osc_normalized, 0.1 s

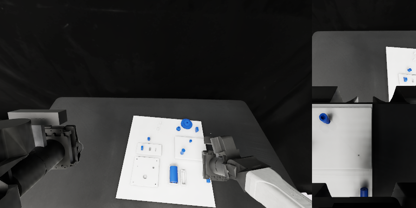R 292 -219 24, 30 -3 -95, -11 -99 0, 34. L 341 248 235, 76 -1 -64, -2 -100 0, 27. Camera 187 33 632, 63 -6 -77, -5 -100 4

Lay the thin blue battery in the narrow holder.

[0.000, 0.000, 0.000, -0.001, -0.012, -0.002, 0.90, 0.000, 0.000, 0.000, 0.000, 0.000, 0.000, 0.28]
